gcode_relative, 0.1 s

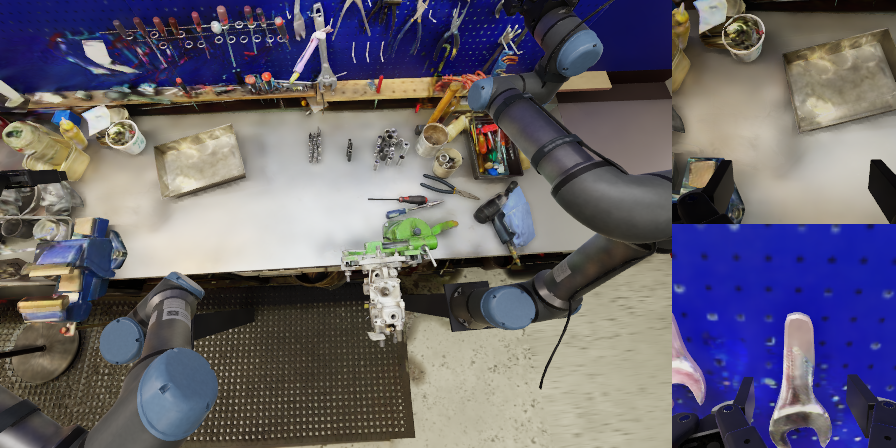R 823 -603 471, 98 1 -21, 2 -100 4, 64. L 373 584 434, 49 2 -87, 3 -100 -1, 88. Camera 68 -29 995, 26 -4 -96, -8 -100 2

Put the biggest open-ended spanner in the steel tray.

T1 G91 G1 X4.7 Y0.4 Z-1.2 A0.0 B0.0 C0.0 S64.2
